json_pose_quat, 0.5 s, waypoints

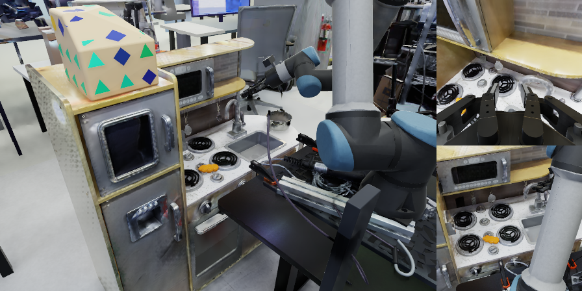R 642 -107 263, 68 45 -58, 50 -86 -9, 35. Camera -151 709 703, 65 -55 -52, -64 -77 0
{"arm": {"position": [0.642, -0.107, 0.263], "rotation": [0.158, -0.863, -0.212, -0.431], "gripper": 0.035}}

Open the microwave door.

{"arm": {"position": [0.666, 0.023, 0.348], "rotation": [0.032, -0.881, -0.062, -0.468], "gripper": 0.040}}
